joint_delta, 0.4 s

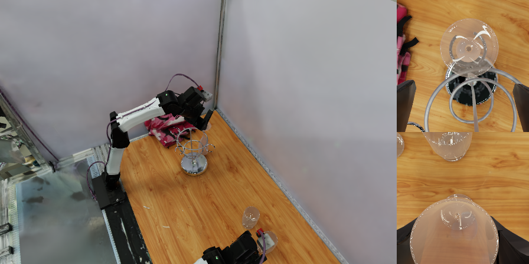R joints 0 78 56 -18 0 -1, 380 -302 170, 76 1 -65, 1 -100 0, 55. L joints -10 111 127 -64 -19 -19, 470 273 301, 66 21 -72, 30 -95 -1, 91. Camera 88 -442 1174, 31 57 -76, 88 -47 0

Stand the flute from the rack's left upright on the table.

R500499498503501500532 L500500500500503500501
